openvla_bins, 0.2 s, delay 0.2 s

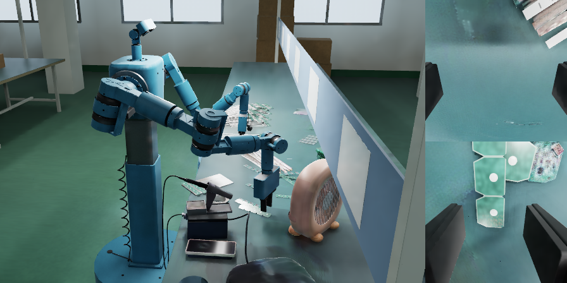R 217 262 1668, 3 92 39, 57 -34 75, 38. L 162 -12 2318, -4 93 35, -11 35 -93, 72. Camera 862, 0 -94 -34

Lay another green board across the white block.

127 134 129 128 128 128 134 128 128 128 128 128 128 255
